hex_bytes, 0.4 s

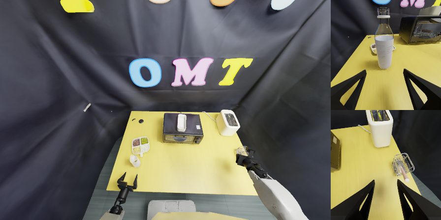R 554 807 257, 26 69 67, 95 -5 -32, 54. L -263 917 160, 16 20 96, 99 0 -17, 89. Base. Camera 995, 0 75 66, 100 0 0

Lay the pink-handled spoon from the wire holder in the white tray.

8249CB80874473A74E639800800800800800800000800800800
